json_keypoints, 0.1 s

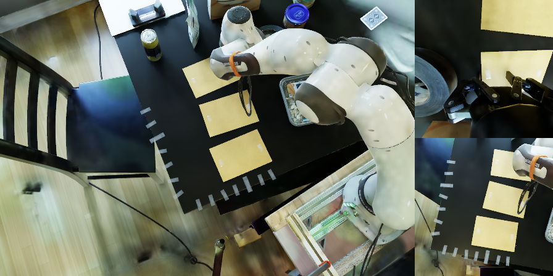R 649 102 7, 1 7 -100, 14 99 7, 74. Camera 152 485 1383, 22 -12 -97, -54 -84 -1
{"arm": {"points": [647.8, 94.6, 126.9, 642.3, 56.0, 4.0, 655.3, 148.8, 10.2]}}

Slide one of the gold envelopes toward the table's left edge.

{"arm": {"points": [649.1, 106.6, 126.9, 643.5, 68.0, 4.1, 656.4, 160.9, 10.2]}}
